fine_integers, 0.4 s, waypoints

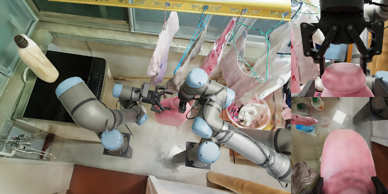R 222 -84 1191, 0 0 -100, -100 6 0, 73. L 224 -34 1198, -7 -100 0, -100 7 0, 87. Camera -128 62 2103, 37 5 -93, 14 -99 0
22180,-8433,119078,-21552,22845,-11,7290,22418,-3416,119832,11550,-12458,11533,8733

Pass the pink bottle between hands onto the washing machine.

22188,-8444,119067,-21546,22863,-17,3332,22190,-6768,119832,11537,-12468,11518,8724
